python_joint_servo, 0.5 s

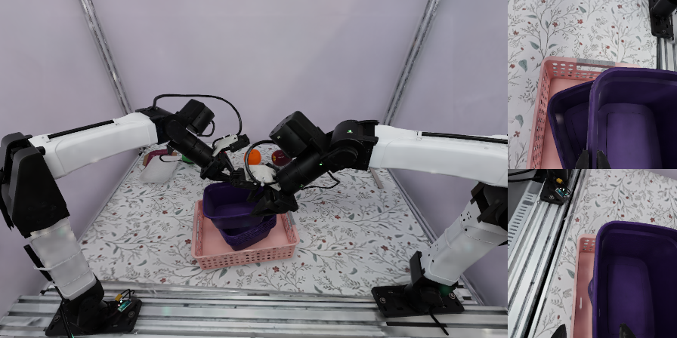R joints 65 88 83 -43 -17 -29, 125 3 244, 2 70 -71, 98 13 16, 35. L joints -40 100 92 -52 37 29, 251 49 220, -8 -71 -70, -98 -8 19, 5. Camera -225 11 638, 78 -3 -63, -5 -100 -2
right.servo_j([1.139, 1.535, 1.450, -0.749, -0.288, -0.512])
right.gripper.move(0.035)
left.servo_j([-0.705, 1.746, 1.599, -0.903, 0.642, 0.507])
left.gripper.move(0.005)

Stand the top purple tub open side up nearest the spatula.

right.servo_j([1.157, 1.561, 1.394, -0.654, -0.248, -0.491])
right.gripper.move(0.036)
left.gripper.move(0.000)
